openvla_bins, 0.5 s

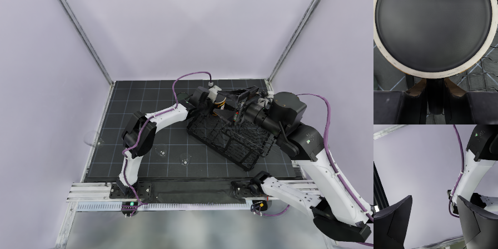R 108 -74 518, -67 -51 53, -6 76 65, 63. L 125 -87 897, 58 -19 79, 70 61 -37, 15. Camera 856, -2 -50 -87

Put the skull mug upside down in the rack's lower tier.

128 128 128 128 128 128 183 127 135 137 125 126 131 130
